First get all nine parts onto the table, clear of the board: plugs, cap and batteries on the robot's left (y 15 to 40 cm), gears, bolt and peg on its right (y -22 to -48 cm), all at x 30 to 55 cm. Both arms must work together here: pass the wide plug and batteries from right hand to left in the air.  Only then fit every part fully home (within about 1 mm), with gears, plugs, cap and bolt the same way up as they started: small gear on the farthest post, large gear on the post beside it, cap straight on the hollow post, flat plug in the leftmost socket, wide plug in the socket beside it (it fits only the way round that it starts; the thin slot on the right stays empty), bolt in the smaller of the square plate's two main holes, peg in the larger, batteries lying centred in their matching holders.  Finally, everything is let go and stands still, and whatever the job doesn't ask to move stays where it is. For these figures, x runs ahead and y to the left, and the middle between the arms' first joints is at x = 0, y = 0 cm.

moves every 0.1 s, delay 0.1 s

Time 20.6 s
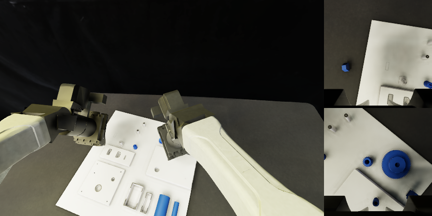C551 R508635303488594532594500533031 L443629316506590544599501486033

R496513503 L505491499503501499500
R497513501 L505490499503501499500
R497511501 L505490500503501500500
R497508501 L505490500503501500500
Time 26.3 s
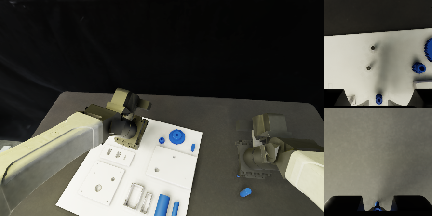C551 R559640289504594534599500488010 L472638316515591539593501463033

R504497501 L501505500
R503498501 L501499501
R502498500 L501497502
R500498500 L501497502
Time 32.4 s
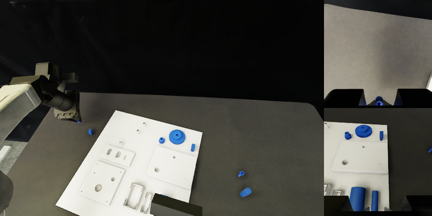C551 R506634262524562574596498471027 L414633343496590543600501508010

R497514503503502500500 L495522496497497500490
R499516500 L495522495497497500490
R499515500 L495521495496497500490
R498512500 L495519496497497500490
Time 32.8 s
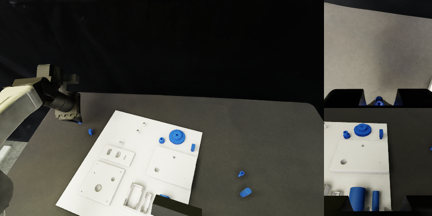C551 R506637263524562575595499470027 L414635342496590543600501508010

R498511501 L494517497497497500490
R498511500 L495518497497497500490
R499511500 L495519496497497500490
R499509499 L495519495497497500490
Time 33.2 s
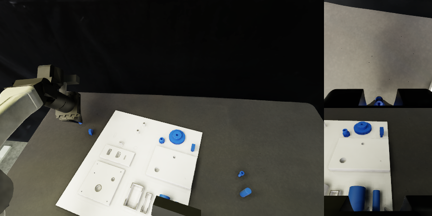C551 R505639263524561575595500470027 L414636343496590543600501508010

R500507499 L495518495497497500490
R500505499 L495517494496497500490
R500505499 L495515496497497500490
R500505499 L495515496497497500490
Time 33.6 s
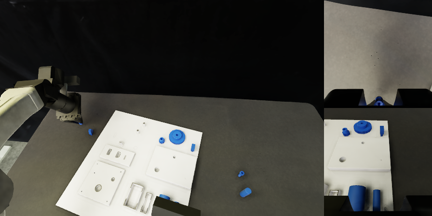C551 R505640263524561576595501470027 L414637343496590543600501508010

R500505499 L495514496497497500490
R500504499 L495512496497497500490
R500502499 L496507497
L498502498
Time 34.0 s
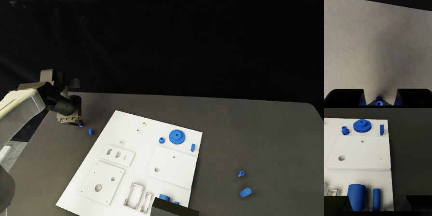C551 R505641263525561576595499469027 L412641342495591540599501511010

L500498499
L501497500
L501497500
L501497501
L501497501
L501497500
L501497500
L501497501
L501497500
L501497500
L501497500
L500497500
L500497500
L500497500
L500497500
L500498500
L500497500
L500498500
R500500501500500500474 L500498500500501500517
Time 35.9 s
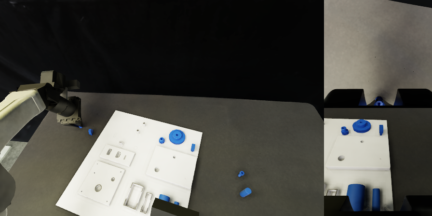C551 R505641263525560576595499469027 L412641341495592540599501512010

R500500501500500500474 L500498500500501500517
R500500501500500500487 L500498500500500500516
R500500501500500501489 L500498500
R500500501500500501489 L500498501
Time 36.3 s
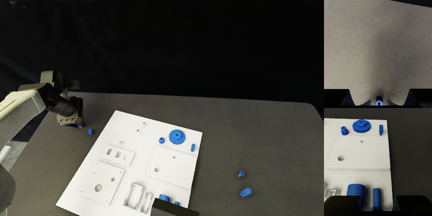C551 R505641263525560576595499469012 L412641341495592540599501512027

R500500500500500501489 L500498501
L500497501
L500497502
L500497502
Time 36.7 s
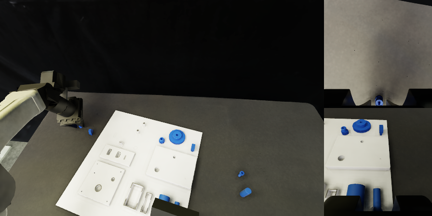C551 R505641263525560576595499469012 L412641341495592539599501512027

R499500500 L500494503
R499499500 L500492502
R499493500 L500480501
R499486499 L500470499
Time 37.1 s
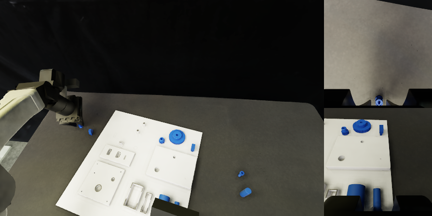C551 R505641263525560576595499469012 L412639342495591540599501512027

R500473500 L504456497501503500500
R499459501 L509448494501506500500
R497450505501496501490 L515454486500511500500
R497449506501494500490 L522460480501516500500
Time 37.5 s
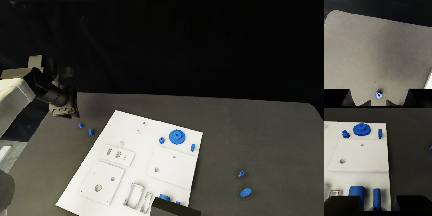C551 R504632263524560577595501470012 L412624343494590544600502510027

R500461507500489498490 L529476476502522500500
R502471508499486497490 L534491475503526499500
R500482510499481497490 L535503479504528498500
R495487514501477498490 L535507487507529498500
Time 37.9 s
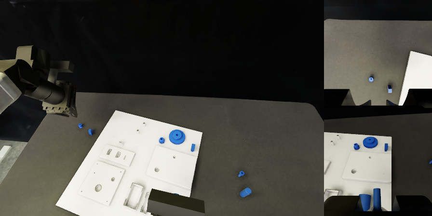C551 R505623266516559579598500480012 L421616333504589545599502489027

R492493515502475499490 L534506491509530497508
R490495516502473499490 L534502492511530497508
R488494517503472501490 L535498492512530496505
R486491518504471502490 L535497492512530495500
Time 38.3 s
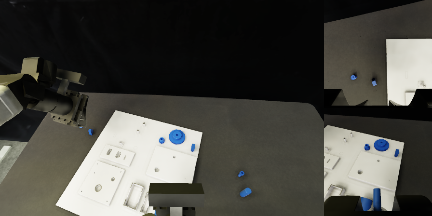C551 R504623270499560580600498503012 L430618327518587546593500463036

R485490518505471502490 L536498491511531494500
R484489518505471502490 L536500489510531494500
R484490517505470503490 L537502486509531494500
R486492516505470502490 L537503484508531494500
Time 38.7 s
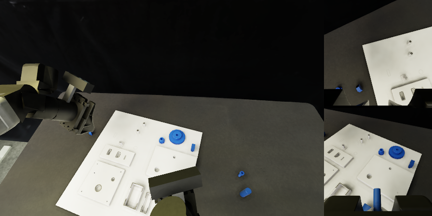C551 R502622275478558578596500527012 L439617322535582546579500439034

R486495514504470502490 L538502483507531493500
R486498513503470501490 L537502482507530493500
R486500512503470501490 L537502481506530492500
R485497514503470501490 L537503478506530492500
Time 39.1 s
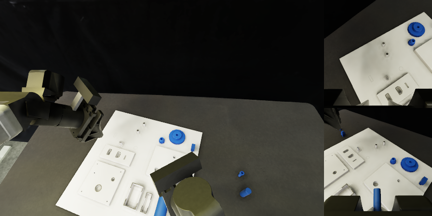C551 R501623279458557571586501550012 L449616317551577538560501420034

R484491516505471503490 L537503477505530491500
R483486519506471504490 L536504473503530491500
R484486518506471504490 L536505472501530491500
R485488517505471504490 L536505470500531491500
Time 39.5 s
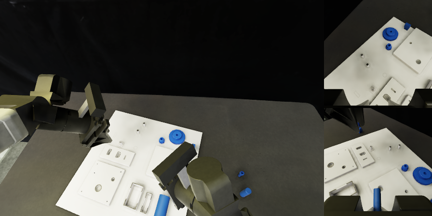C551 R498623284440555559571502570012 L459615312565571527536502407034

R487491514504471503490 L536506470500531491500
R489495510502471502490 L536506472499530491500
R491497504501478502490 L526508481498522492500
R492498501500481501490 L523511482497520493500
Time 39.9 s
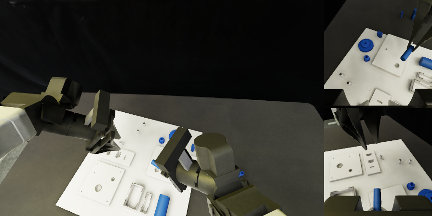C551 R495621290426551544552500586012 L468613305574566509509504400034

R494499500499483501490 L521512483496518494500
R495499503499484501490 L521511484496517494500
R498499503499489501490 L518510487496514495500
R499500500499490501490 L515510487496512495500
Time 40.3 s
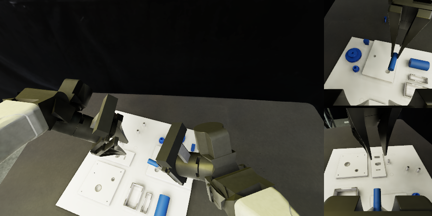C551 R493621291420549534539500592012 L473614301577564497494503400034

R498499500499491501490 L513510489496510495500
R498499502499492501490 L513511490496510495500
R499498504499493501490 L514511490496509496500
R500498503499494500490 L513511491496508496500
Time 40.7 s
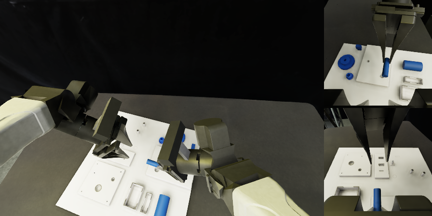C551 R493621291417549527532500595012 L475614298578562490485503401034

R500499503499495500490 L512510492496508496500
R500499502499495500490 L512510493496508496500
R500499502498496501490 L510511495496506497500
R501499502498497501490 L508511495496504497500
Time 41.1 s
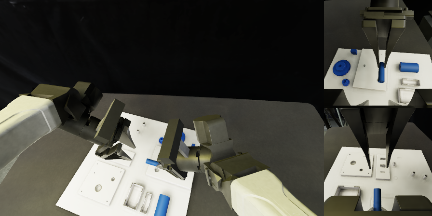C551 R492621292416549524527500596012 L478613297578560485479503402034

R501499502 L506511496496503498500
R501499501 L505511498496502498500
R501499502 L505511498496502498500
R501499502 L505511499496501498500
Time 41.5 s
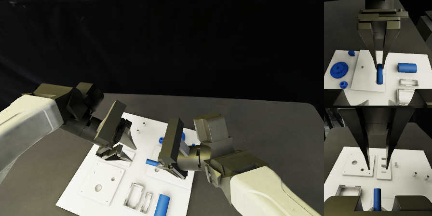C551 R492621292415548522526501597012 L478614296578560483477503403034

L504510499497501498500
L503505499
L502501499
hold
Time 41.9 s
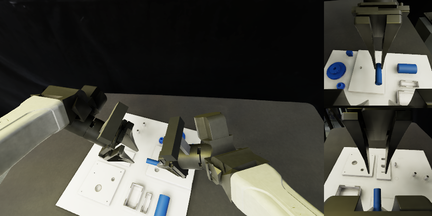C551 R493621292415548521526502597012 L479616296579558481477500403034

hold
hold
hold
hold
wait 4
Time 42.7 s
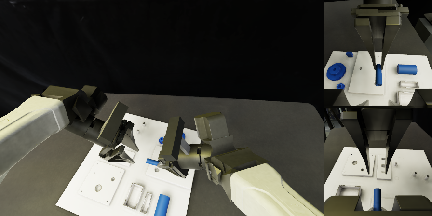C551 R493621292415548521526502597012 L479616296579558481477500403034

hold
L502501500
L505501499
L510502497
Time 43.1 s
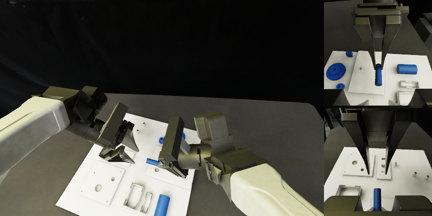C551 R493621292415548521526502597012 L480616296579558481476501403034

L514501496500499501500
L516500497
L516498499502498502500
L510495501503498501500
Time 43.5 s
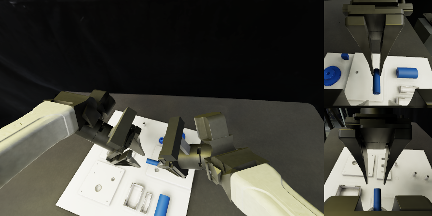C551 R493621292415548521526502597012 L485619293579558479475498403034

L508494502503498501500
L505492502503498501500
L504491502503498501500
L505491501503498501500
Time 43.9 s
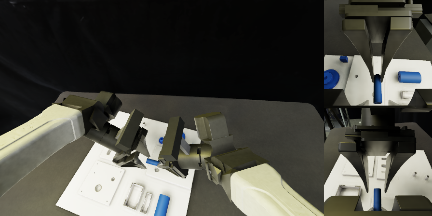C551 R493621292415548521526502597012 L488621293579558479475498403034

L506491500503498501500
L505491500504498501500
L504490501504499501500
L502490502504499501500
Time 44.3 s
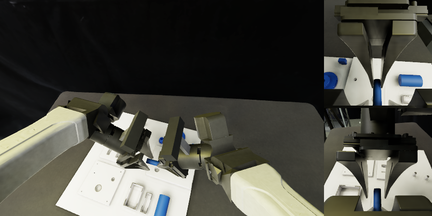C551 R493621292415548521526502597012 L490621292579557479476498403034

L500490503504498501500
L499489504504498502500
L499490503503498502500
L498489502503499502500
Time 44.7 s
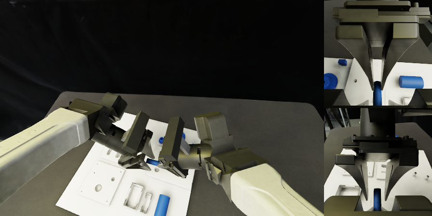C551 R493621292415548521526502597012 L491621292579558479476498403034

L498489503504499501500
L498489503503499501500
L499491503
L499496502
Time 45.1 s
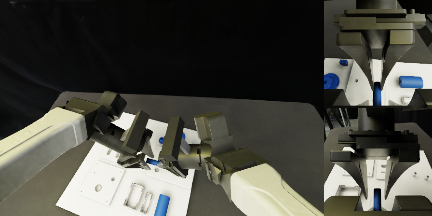C551 R493621292415548522526502597012 L490619293579559481477500403034

hold
hold
hold
L500499500
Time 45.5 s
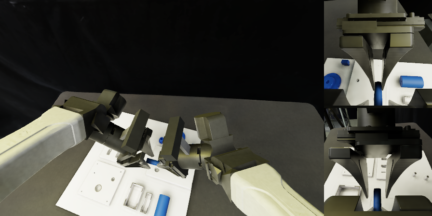C551 R493621292415548522526502597012 L490619293578559482477501403034

L500499500
L500499500
hold
hold
